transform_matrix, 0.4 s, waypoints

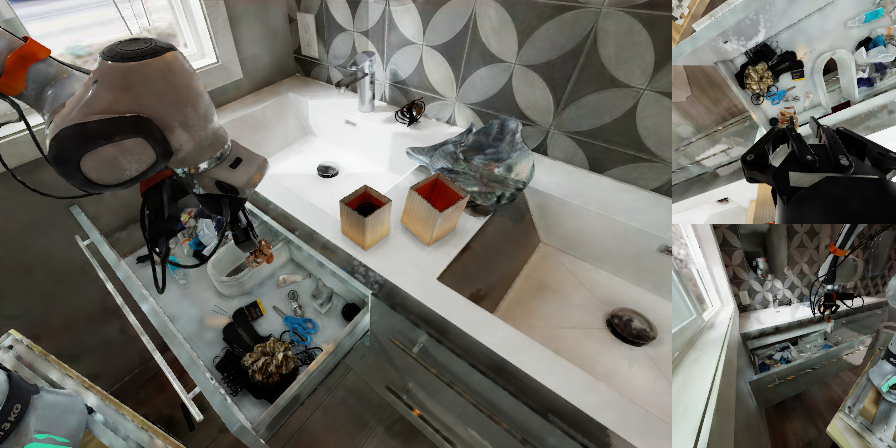R 390 -154 12, 12 -4 -99, 66 75 5, 34. Camera 118 -495 448, 61 36 -71, 46 -89 -6
matrix: -0.745 0.656 0.122 0.390 0.657 0.753 -0.035 -0.154 -0.115 0.054 -0.992 0.012; gripper: 0.034

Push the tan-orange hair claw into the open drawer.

matrix: -0.119 0.984 0.130 0.412 0.992 0.124 -0.035 -0.114 -0.051 0.125 -0.991 -0.061
